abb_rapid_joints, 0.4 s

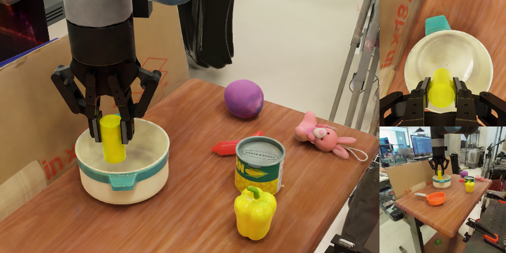R joints -195 -60 93 -122 -90 47, 651 -36 90, -2 0 -100, -88 -48 1, 27. Camera 221 381 494, 49 -67 -56, -81 -59 0
MoveAbsJ [-194.9,-60.0,92.8,-122.1,-90.1,46.6], vmax, fine, tool0;
g_MoveTo 27.2;

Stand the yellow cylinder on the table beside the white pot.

MoveAbsJ [-188.3,-63.2,91.4,-118.2,-90.1,53.2], vmax, fine, tool0;
g_MoveTo 0.0;
